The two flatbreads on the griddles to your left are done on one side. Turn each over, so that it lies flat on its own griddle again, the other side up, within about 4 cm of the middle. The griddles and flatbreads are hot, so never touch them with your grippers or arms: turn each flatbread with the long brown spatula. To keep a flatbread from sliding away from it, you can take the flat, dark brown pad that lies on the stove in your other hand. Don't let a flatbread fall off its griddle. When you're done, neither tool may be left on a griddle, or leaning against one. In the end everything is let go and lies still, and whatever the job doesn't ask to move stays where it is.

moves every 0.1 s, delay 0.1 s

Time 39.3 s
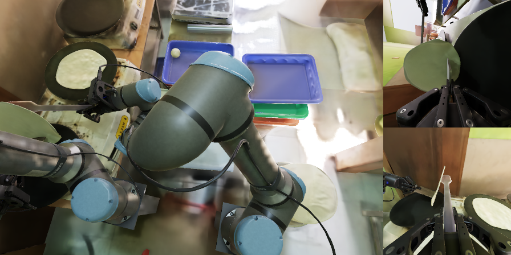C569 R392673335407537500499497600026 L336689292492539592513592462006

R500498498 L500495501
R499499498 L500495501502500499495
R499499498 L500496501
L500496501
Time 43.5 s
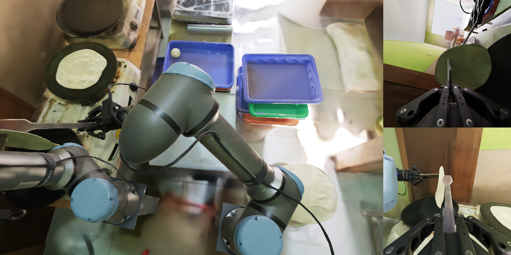C569 R390682320402514487486496599026 L334663280492502600525597500006

R499495491500496501490 L500494485
R499495491500496500490 L500494486499502501495
R499497491501496500490 L501496487499502501495
R500498491502496500490 L501497486498503501495
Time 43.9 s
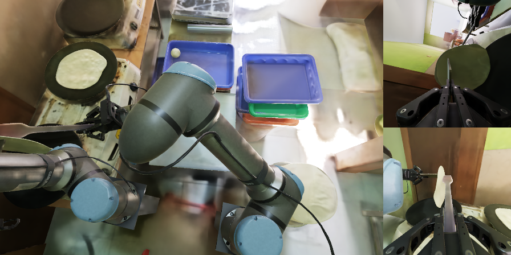C569 R390681317403514482481497598026 L334661275494504600525597498006

R500501490505497501490 L501501486498503500495
R500503490507497501490 L500504485497503500495
R501504490509498501490 L500507485497503500495
R501504490509497501490 L501506485497503501495
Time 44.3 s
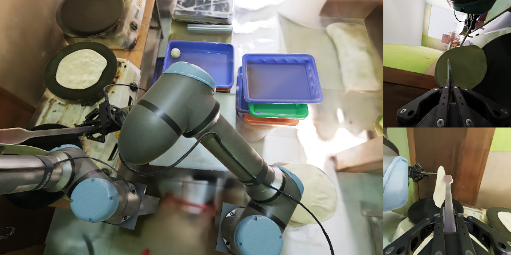C569 R390681315403514480479492597026 L334661270497506600524597494006

R501505490509498501490 L501506485497503501495
R500504491509497502490 L501506486497503501495
R501506491509498501490 L501507487497503501495
R501506493510497501490 L502508488497502502495
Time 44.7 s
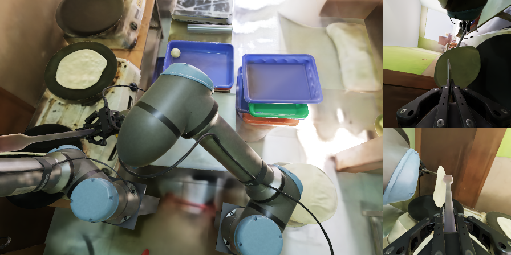C569 R390682312403515479476479595026 L334664264502511599522597489006

R501508494511497501490 L502510488496502502495
R500508496512497501490 L502512488495502503495
R501510496511497500490 L502512489495503503495
R501510497511497500490 L502512489496502503495
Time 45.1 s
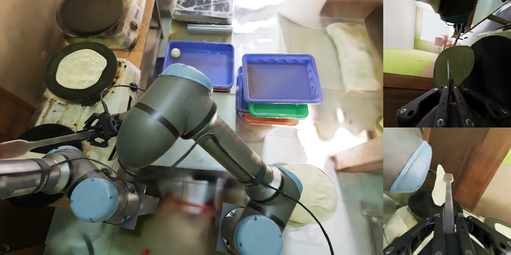C569 R390685311404517478474465590026 L334668260504517599519597483006

R500510499508496499490 L504512491495501504495
R500511501506495497490 L506513492495499505495
R499512504504494495490 L507513493494499506495
R500510504504495496490 L507512493494499506495
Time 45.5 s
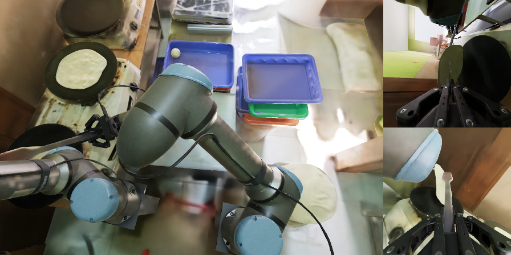C569 R390688311406521475468457585024 L336672257504523597513596476006

R499508504504496496490 L506512495494498505495
R500507504505496496490 L507513497496497504495
R499506505505496496490 L507514497496497503495
R500505504505497496490 L507513497497497503495
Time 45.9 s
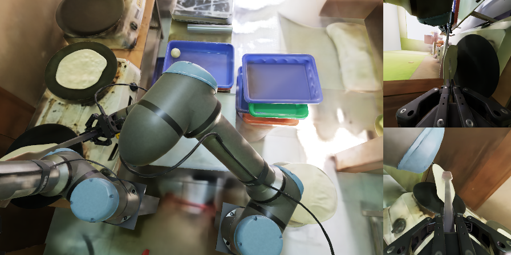C569 R390691312408528471461455580024 L338677255499530595508595470006

R500506503503498495490 L506513498497498503495
R500505503502498494490 L506514499498498503495
R500506502498498493490 L505515499498498502495
R500506502497499492490 L505516499
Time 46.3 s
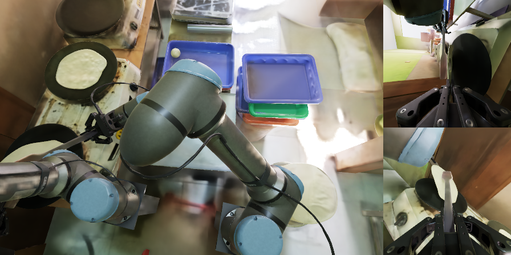C569 R390693313412535469455455577024 L340682254495533594506594467006

R500506502495499492490 L504516499
R500505502496499492490 L504515500500499500495
R500505501496499492490 L504515500
R500505501496500492490 L504515500500498501495
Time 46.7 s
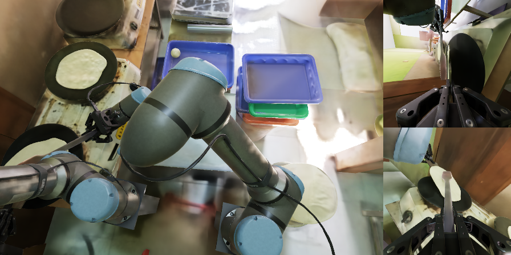C569 R390696313416542466450465579024 L342688253494534594506594467006

R499506501496500492490 L504514498
R499506500496500492490 L504513496
R499505500496500493490 L502511491498499500495
R500506499496500493490 L502509488
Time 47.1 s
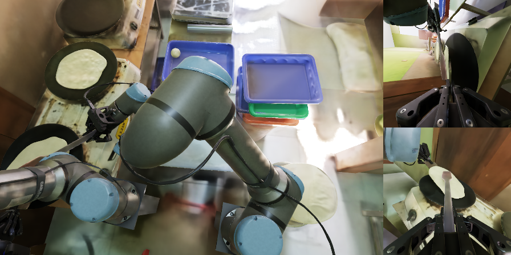C569 R390698313421549463447474581024 L343693252492534594505594466006

R499506499496501493490 L501507486497500500495
R499506499497501493490 L501506486497501500495
R499506499499501495490 L501507486496501500495
R500506499500501496490 L501507485497500500495
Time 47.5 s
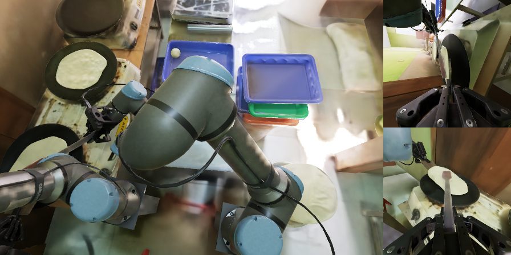C569 R390700313425554461445483582024 L343696247492538592505593463006

R500506499501501496490 L501508485497500500495
R500506499501501496490 L501507485497500500495
R500505499501500497490 L502505486497500500495
R500503499501500497490 L501503486497500499495
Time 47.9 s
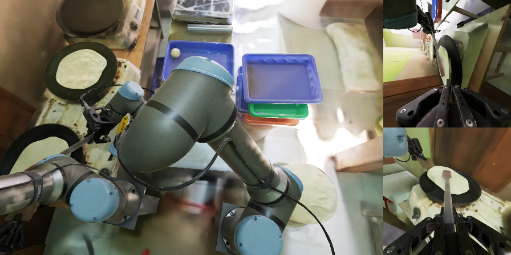C569 R390702313427558463446485582024 L343698242492541591505591459006

R501499499 L501499486
R500495499 L500496486
R500496499 L501496490
R499493499 L500493494
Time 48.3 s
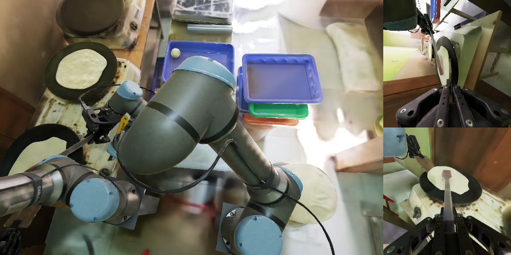C569 R390702312429560463445485582024 L344698238492544590506590457006

R500489499 L500489497
R499485500 L499484496
R500485500 L499483495
R499485500 L500483495
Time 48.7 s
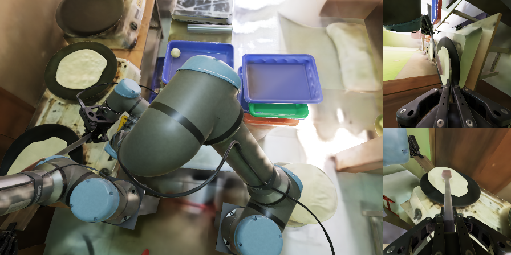C569 R390698312429560463445485582024 L343695236492543590506590457006

R499483499 L500484495
R499484499 L500484495
R499486499 L499485495
R499492500 L500491497
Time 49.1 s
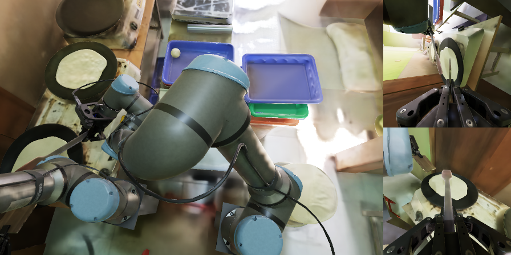C569 R390692312429560463445485582024 L343688234492543590506590457006

R499497500 L500497499
hold
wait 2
R498500507500501500490
R496501524499504500490
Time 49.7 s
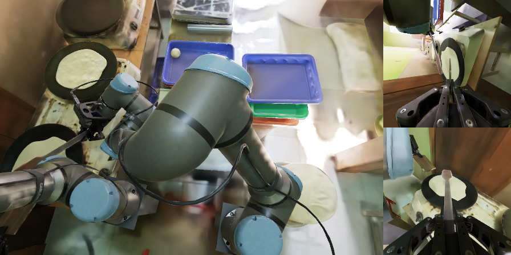C569 R389690312429560463445485582024 L343687234492543590506590457006

R493504551498509500490
R493507578497513500490
R496509601497517500490
R505511619496519499490
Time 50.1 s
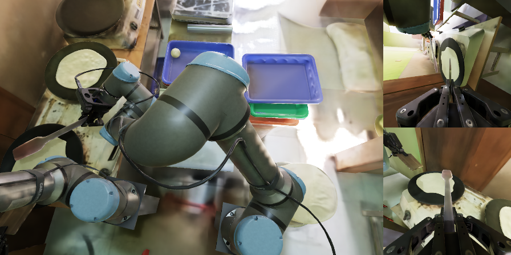C569 R387691332424559471455487589024 L343687234492543590506590457006

R516514631495521500490
R529515638494522500490
R542516640494523501490
R555517636495523501490
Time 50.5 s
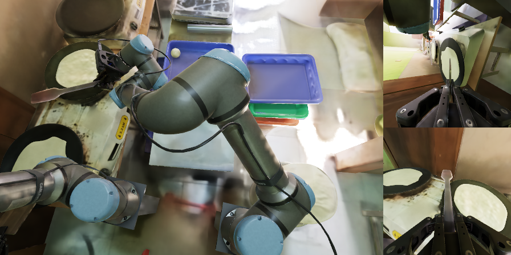C569 R393695380419557488481492598024 L343687234492543590506590457006

R565518626495523501490
R570517612495521501490
R570516596495519501490
R564515577497515502490
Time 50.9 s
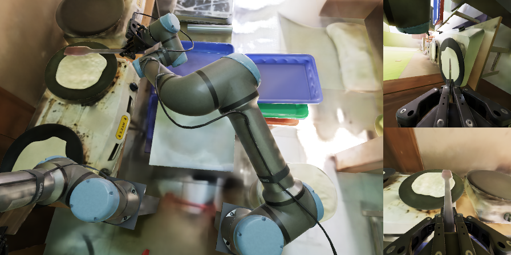C569 R416700425417556508509498600024 L343687234492543590506590457006

R553512555497512501490
R534509532498507501490
R516505513499503500490
R504504503
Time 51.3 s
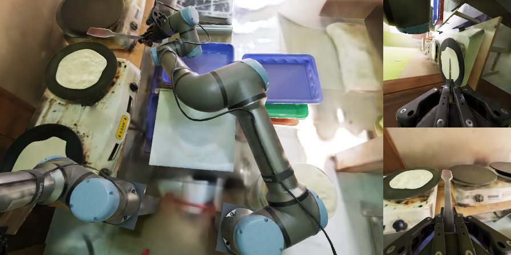C569 R433702444418555518522501598024 L343687234492543590506590457006

R501502500
R501502500
R501502500
R501502500
R501502500
R501502500
R501502500
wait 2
L498501503
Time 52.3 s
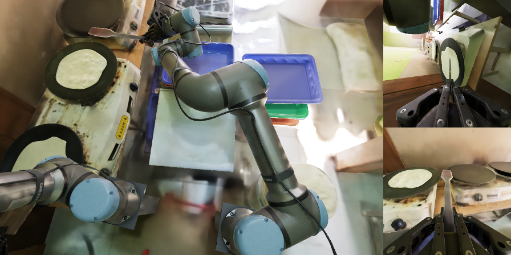C569 R434703445418555518522501597024 L343687234492543590506590457006

L491504511498501499495
L480508525496502498495
L470511541493503498495
L465512557492503498495
L463511571491503499495
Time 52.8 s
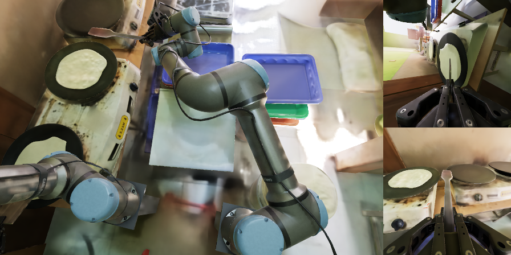C569 R434703445418555518522501597024 L336690244495549587507587451006

L465508585492504500495
L470503597494505502495
L479497608496505503495
L491491616499506504495
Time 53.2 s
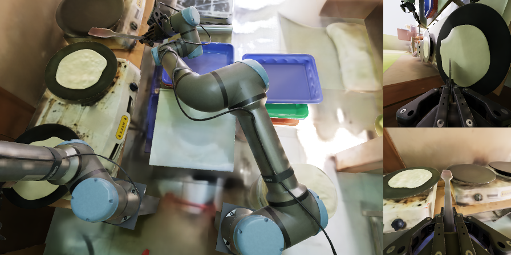C569 R434703445418555518522501597024 L323692275499557582503582443006

L506485620501507504495
L521480618504508504495
L534475611506508503495
L543474600507508502495
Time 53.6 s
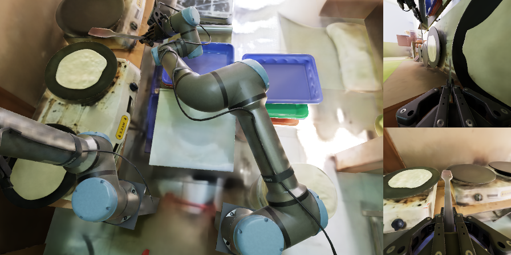C569 R434703445418555518522501597024 L325688313503557582495582444006

L548474586507509501495
L548477569507508501495
L540481550506507500495
L527488530504504500495
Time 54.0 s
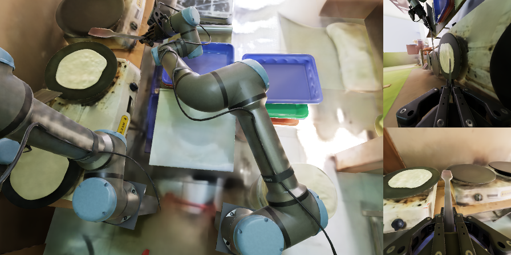C569 R434703445418555518522501597024 L343678348511548587487587453006

L512495513
L503499504
hold
hold
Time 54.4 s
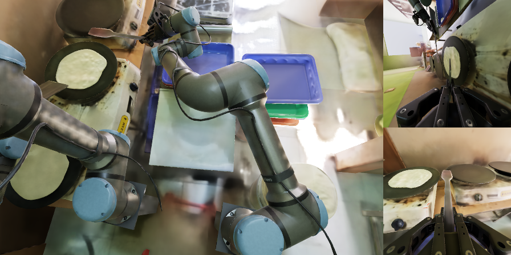C569 R434703445418555518522501597024 L348676353514546588485588456006

hold
R501503497500501500490 L499506501
R503506495500502500490 L498512502499502500495
R503506493500503500490 L498516502
R502502494 L498516502499503500495
R502503493500503501490 L498516501
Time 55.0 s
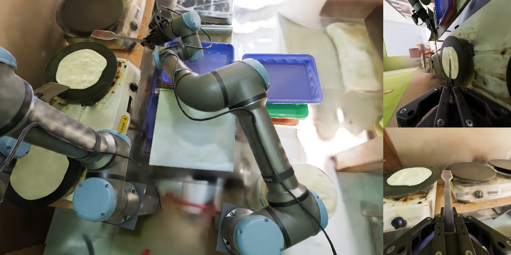C569 R435707443419555520525502597024 L347680354515547587485588455006

R501501495 L498512501
R501501495501503500490 L498513501500502500495
R501501495 L498514502
R503503493501502500490 L498517502499503500495
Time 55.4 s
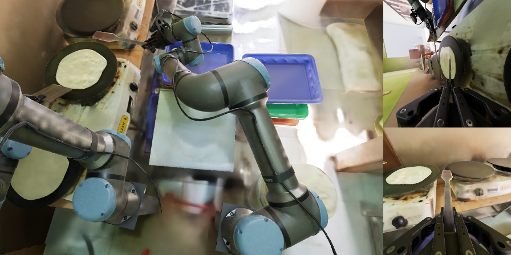C569 R436709440419555522528502596024 L346684354517547587484588455006

R503503493500502501490 L498516502
R503503493500503501490 L498517502499503500495
R502503494500503500490 L497517502
R502503494501503500490 L497517501500503500495
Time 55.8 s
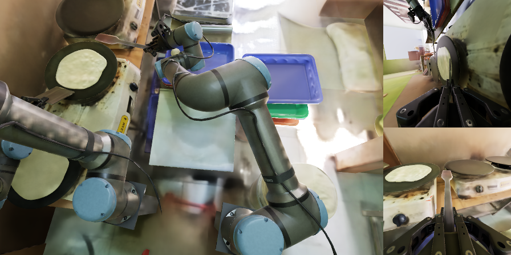C569 R438712438420555524530502595024 L345690355519548586483588455006

R500500496 L498510501
R499504498 L500507502
R497507500 L502506504
R497509500 L502507504
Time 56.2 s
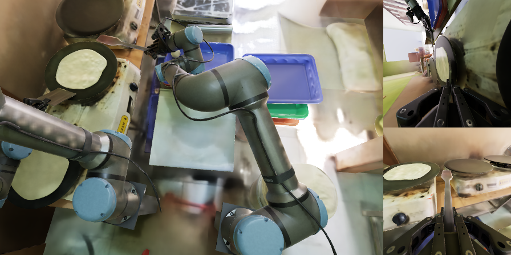C569 R438714436420555526532502595024 L344694356521548585481588456006

R497504500 L504504508
R498500501 L504502512
R499498501 L505501516
R499498501 L503501516
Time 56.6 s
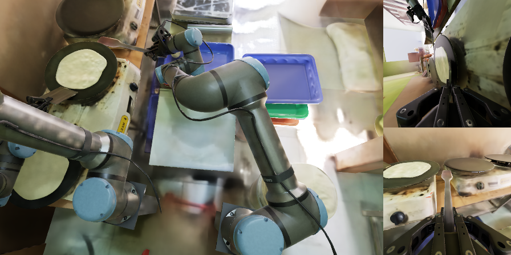C569 R438716436420555526532502595024 L345695359521548585481588456006

R499498500 L503500516
R499498500 L502501516
R499498500 L503501516
R499498500 L502501515
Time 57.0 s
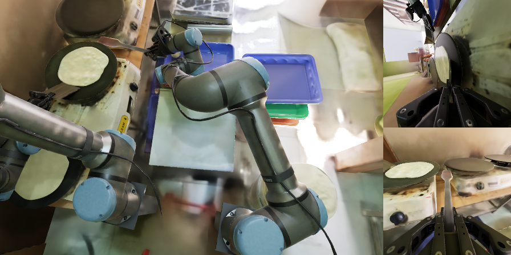C569 R438716436420555526532502595024 L346695365521548585481588456006

L502500515
L502500515
L502501516
L502501517
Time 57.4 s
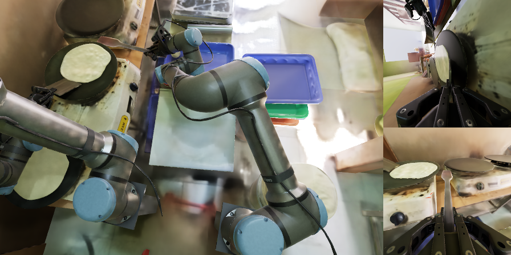C569 R438716436420554526532502595024 L347695370521548585481588456006

L501501517
L501501516500501500495
L501501515
L502501515
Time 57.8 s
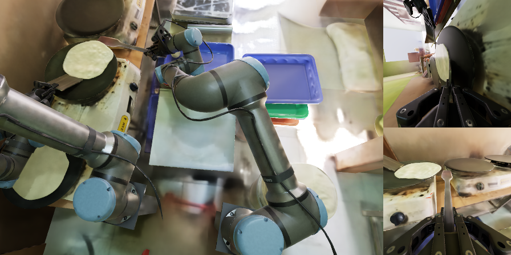C569 R438716436420554526532502595024 L347696376521548585481588456006

L502501515499501499495
L501501516
L500501516
R500499500 L500501515500501500495
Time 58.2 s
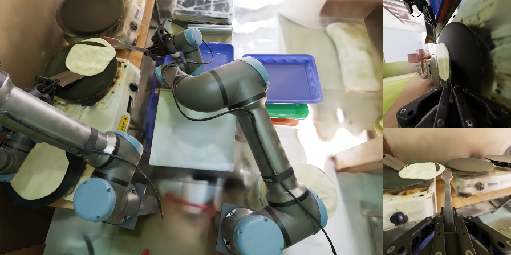C569 R438716436420554526532502595024 L348695382523548585481588455006

R500498500 L500501515
R500497500 L500501515500502500495
R500495500 L501502516
R500493500 L500501516
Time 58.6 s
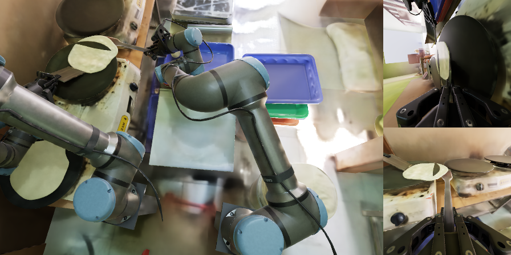C569 R438715436420554526532501595024 L348695387524548584480588456006

R500490501 L502501513500501500495
R499489502 L503501509
R498487504500500501490 L505502505
R497485505 L506501504
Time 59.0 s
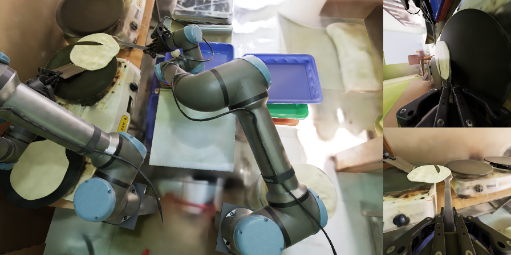C569 R437711436420554526532502595024 L348696392525548584480588456006

R497484505 L506501504
R497484505500500501490 L507501504
R497483505 L507502504
R497484504501500502490 L507502504
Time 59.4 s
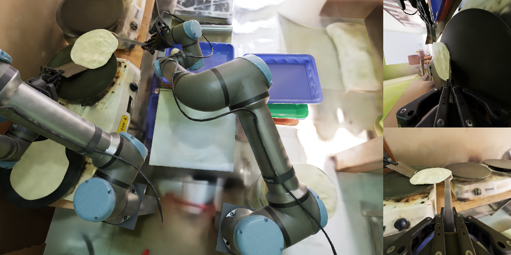C569 R436706438420553526532502595024 L350695393525548584480588456006

R498485504 L506502504
R498485505 L506502503
R498484505500500501490 L506502503
R497484504 L507502504
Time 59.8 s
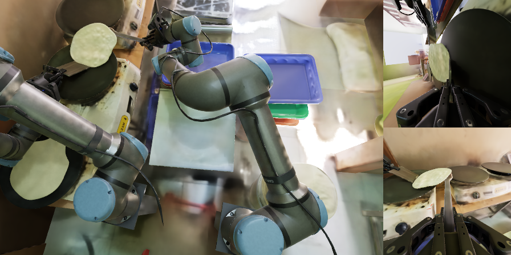C569 R435701439419552527532502595024 L352696394525548584480588457006

R498485498501501502490 L506502505
R498486494501502503490 L506502506
R498487490501503503490 L505502507
R497488490501503502490 L505502507
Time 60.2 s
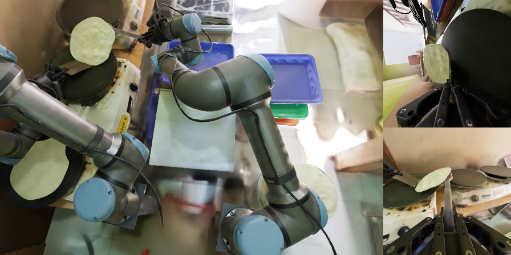C569 R435695439418549529534502594024 L354696396525548584480588456006

R498487489501503502490 L504502507
R497487489501503503490 L504501507
R498488489501503503490 L504501507
R498490491501503502490 L504501506
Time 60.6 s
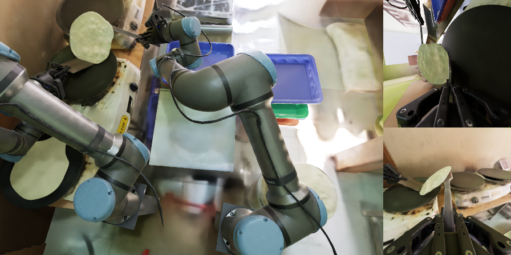C569 R434691435418546533538502593024 L356696399525548584480588456006

R498490491 L505502507
R497490490501501502490 L505502508
R496490488501500503490 L506502509
R496490487501499503490 L506501509
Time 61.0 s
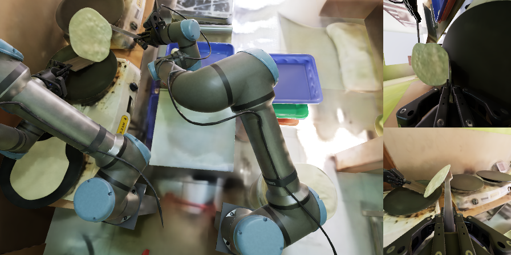C569 R433687431417544535540501592024 L357696402525548584480588456006

R495490487501499502490 L506501510
R496490488501499502490 L505501510
R497492490 L504497507500500499495
R498493492501499501490 L503491504501499497495
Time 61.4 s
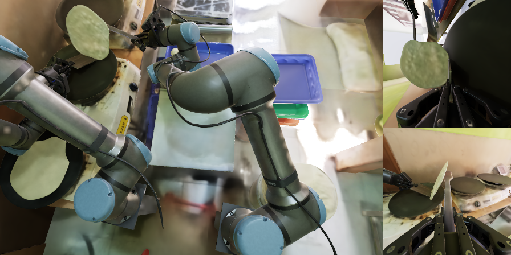C569 R431684427416541535539501592024 L359696405525548584480588456006

R497493492 L502486502502499496495
R497494493501498501490 L502485502502499497495
R498496495 L501490501
R499497498 L501491501501499498495
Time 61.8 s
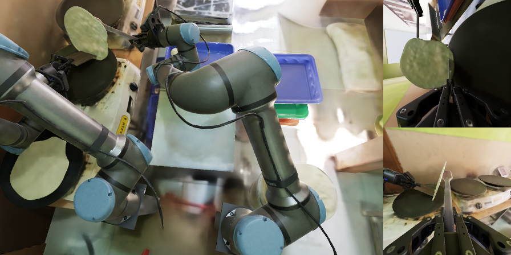C569 R430681424415540534537501593024 L360692406526545585484589458006

R501497499 L501491502
R500496499 L501489502502500498495
R500497498 L501490502501500498495
R499498499 L501490502
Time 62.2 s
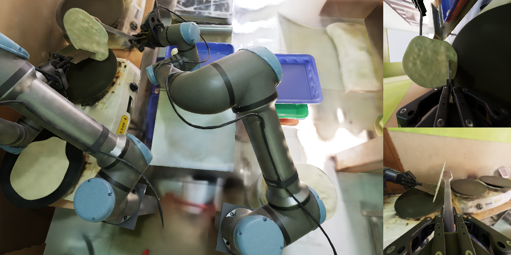C569 R430680423415540533537501593024 L361689407527543586486590459006

R500498498 L500491502501499498495
L500493502
R500498499 L501494502
L500496501
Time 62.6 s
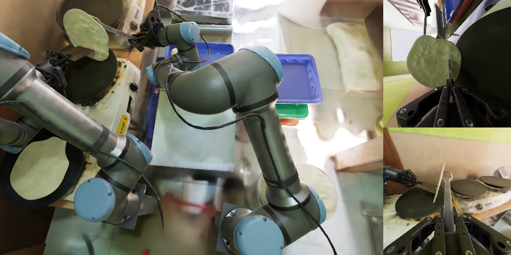C569 R430679423415540533537501593024 L361686407527542587488591460006

R499498499 L501494501501500499495
L500494501
R500499499 L500494501
R500500499 L499496501500500499495
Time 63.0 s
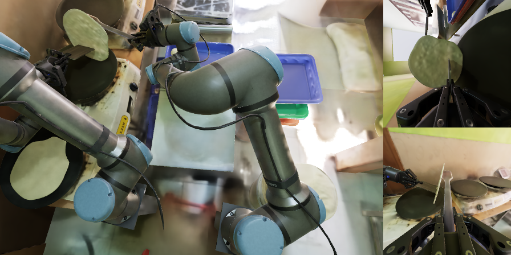C569 R430678422414540534537501593024 L361684407527541587489591461006

L500496501
R500500499 L500496501
R500499500 L500495501501499499495
R500499499 L500496501
